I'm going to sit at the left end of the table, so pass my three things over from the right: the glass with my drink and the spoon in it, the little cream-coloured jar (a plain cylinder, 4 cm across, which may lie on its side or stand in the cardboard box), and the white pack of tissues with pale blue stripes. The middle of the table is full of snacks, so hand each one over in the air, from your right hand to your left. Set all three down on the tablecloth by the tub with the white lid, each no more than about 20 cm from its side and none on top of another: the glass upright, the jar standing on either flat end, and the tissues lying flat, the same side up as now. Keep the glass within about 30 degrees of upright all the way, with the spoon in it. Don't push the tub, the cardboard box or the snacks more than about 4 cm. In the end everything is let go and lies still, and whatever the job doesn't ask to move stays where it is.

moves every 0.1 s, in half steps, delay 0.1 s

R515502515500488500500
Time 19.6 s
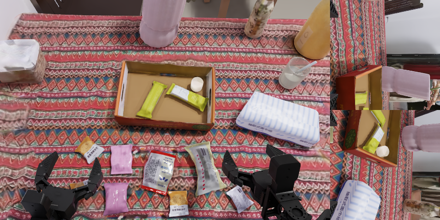C565 R555683310484557581599504517108e595666186 L442688309514528595599501485108e423661162

R528502530502478500500
R552504547504474496500
R556508547502470496500
R562510547500468496500
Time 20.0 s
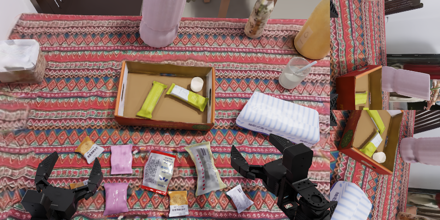C565 R559683316469555578594505534108e605660189 L442688309514528595599501485108e423661162

R560510547500468496500
R562512545501470494500
R563512543501468494500
R565510542499468494500
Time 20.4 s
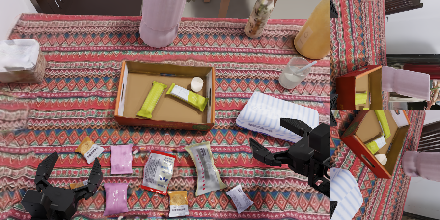C565 R570685325451555568582503557108e618649197 L442688309514528595599501485108e423661162

R565512540497470492500
R565514536497470492500
R567516534497470492500
R570518528495470490500
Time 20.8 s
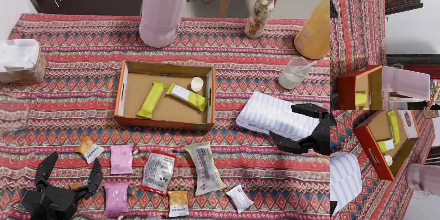C565 R582688332439558554566501575108e626639210 L442688309514528595599501485108e423661162

R570518524495472488500
R571518518495474486500
R567516514493476485500
R543506512497488492500
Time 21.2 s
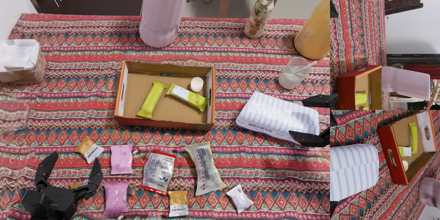C565 R595692334435566537549500587108e628634223 L442688309514528595599501485108e423661162

R533502511499492494500
R532512499495486492500
R534510503497488492500
R526504506499492494500
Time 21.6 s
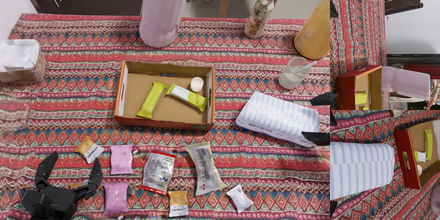C565 R603694335436572528540500592108e626634230 L442688309514528595599501485108e423661162

R520506502498494496500
R516504501498496496500
R514504501498496496500
R510504499498496498500
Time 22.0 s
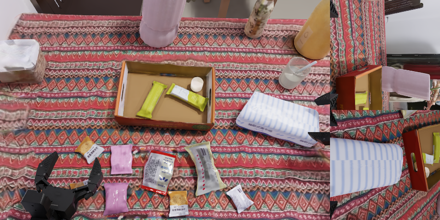C565 R608696335438575524536500593108e625635234 L442688309514528595599501485108e423661162

R510506499498496498500
R512506499498496496500
R510502501498496498500
hold
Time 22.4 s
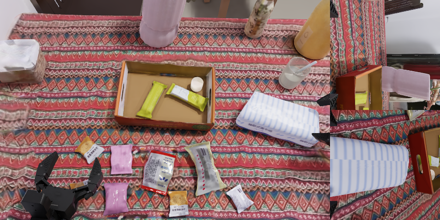C565 R611697334439577521533500594108e624635236 L442688309514528595599501485108e423661162

hold
hold
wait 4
R488514505
R477528510
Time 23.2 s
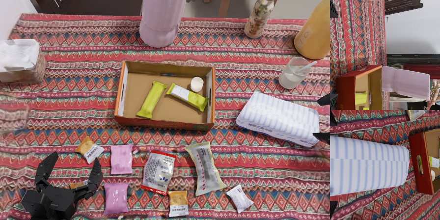C565 R611697334439576521533500595108e623636237 L442688309514528595599501485108e423661162

R467540513
R467540515
R477526510
R481520508
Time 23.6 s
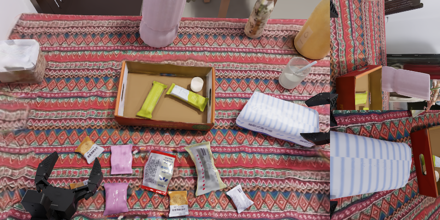C565 R605704337439576520532501595108e621640239 L442688309514528595599501485108e423661162

R481522510
R477524508
R483518507
R490514505
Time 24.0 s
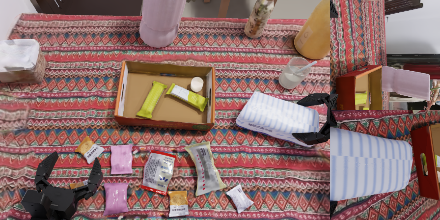C565 R601708338439576520532501595108e619642241 L442688309514528595599501485108e423661162

R492512505
R492512505
R492510505
R492510505
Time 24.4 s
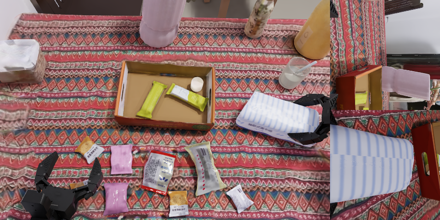C565 R599711339439576520532501595108e617643242 L442688309514528595599501485108e423661162

R492510505
R494506503
hold
hold
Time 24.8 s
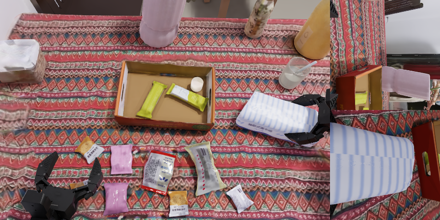C565 R598713340439576520532501595108e616644242 L442688309514528595599501485108e423661162

hold
R502500500500500500460
R500500500500500500460
R500500500500500500460
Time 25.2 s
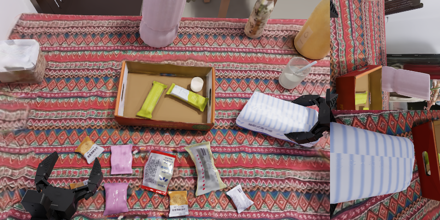C565 R598713340439576521533501595098e616644242 L442688309514528595599501485108e423661162

R500500500500500500460
R500502500500500500460
R500502500500500500460
R500502498500500500460
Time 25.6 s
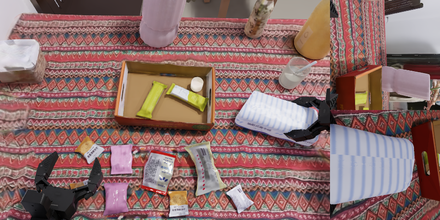C565 R598712340439576521532500595090e617644242 L442688309514528595599501485108e423661162

R496472498 L507496507498508502500
R492442497500498500490 L515494513496516506500
R498450500 L509488513499510506500e448498522
R484458503502496498490 L513486515498514506500e439498529
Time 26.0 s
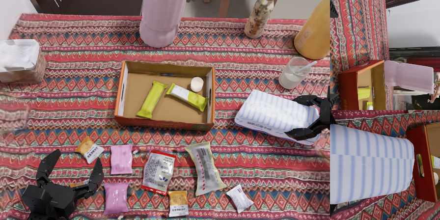C565 R596707340439576520532501595089e618642241 L444688310519530593598502479108e419662165

R462458497500494500490 L525488518493524507500
R448446500502492500490 L522478526495526510500
R452448500502494500490 L522478526495524510500
R448452502502494500490 L524480526495524510500
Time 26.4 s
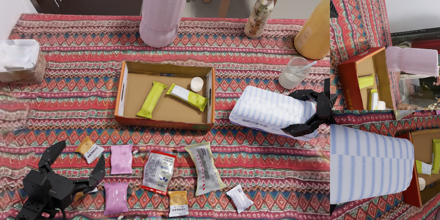C565 R589699339438577517528501596089e620640240 L449687313532537587593505464108e407663173

R446456501502494500490 L524478526495526510500
R440460501502492500490 L524478526495526510500
R436464501502492500490 L522480528495526512500
R434472502502492500490 L522482528493526511500
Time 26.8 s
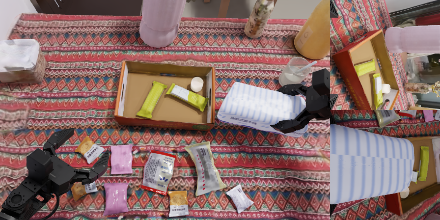C565 R577692339438577515524501597089e620639240 L455684317545544578584509447108e397664187

R430478502502492500490 L524482526493526509500
R430482502502492500490 L524482526495526510500
R428482502502492502490 L524484526495524510500
R427486504502492502490 L524484526493524509500
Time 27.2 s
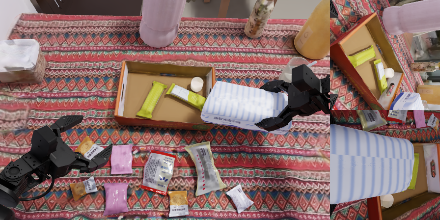C565 R564689339437577512519501598089e618641244 L460681322555551566572511431108e388662205

R427488504502492500490 L524484526493526509500
R428490502502492500490 L522484528493526509500
R428488502502492500490 L524486526493526509500
R428490502500492502490 L524486526493526509500
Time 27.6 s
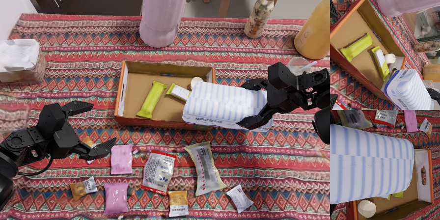C565 R550688339437577509515501599089e614643248 L465678326563558551556511418108e383656223

R428490502502492502490 L522486526493526509500
R430492502502492500490 L522486526493524509500
R428492502502492500490 L524484526493524511500
R426490502502492502490 L524484526493526509500
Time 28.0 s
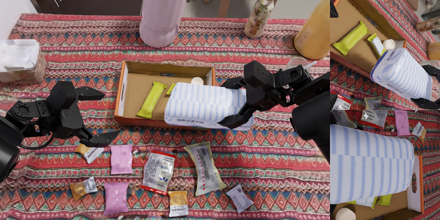C565 R536688339436577506510501600089e608646254 L470676330567565535539509408108e384650239

R428490502500492502490 L526484528493526509500
R430490502500494500490 L524486528493524509500
R432492502502494500490 L526484524493524509500
R456492502 L515490517498514506500
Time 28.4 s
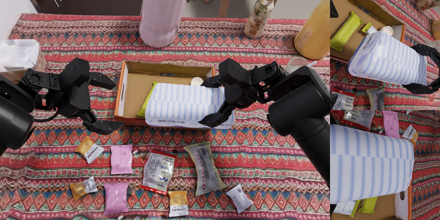C565 R522688339436577503506501600089e601647259 L475674334568571518521505402108e389645254

R464492501500496500490 L513492515498512504500
R466494503500496500490 L513494513496514506500
R460492501 L515490515496514506500
R470494501 L509494511498510504500
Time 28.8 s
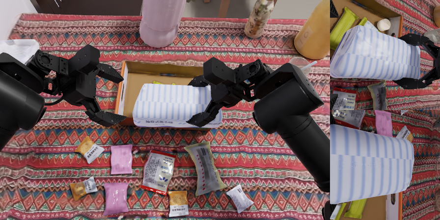C565 R514687339436577501503501600089e597648263 L478672337566574509510503401108e393641262

R476494502502498500490 L507496511498506502500
R480494502 L507496507498506502500
R484494503 L505496506500506502500
R486494503500498500490 L505498506500506502500
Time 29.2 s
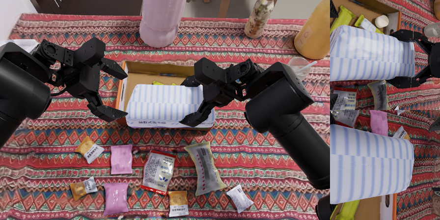C565 R509687339436577501501500600089e594648265 L479671338565576504505501400108e396639266

R484494503 L506498504498506502500
R484494503 L506496504498506502500
R486494501500498502490 L503496506
R494494501 L502498504
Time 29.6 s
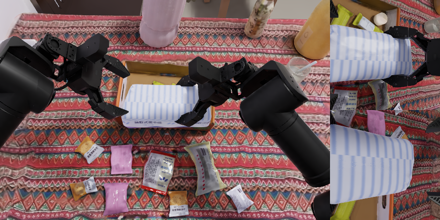C565 R506687339436577500500501600089e592648266 L480671339565576501501500400108e398638268

R498494502
R498494502
R498494502
R498496500
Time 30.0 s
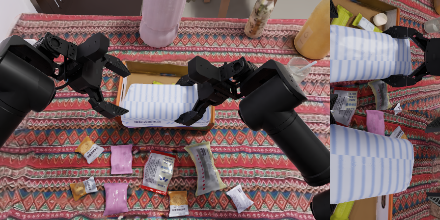C565 R506687340436577500500501600089e592648266 L480671340565576501501500400108e399638268

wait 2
L512514499
L524528500
L532542499
L532548499
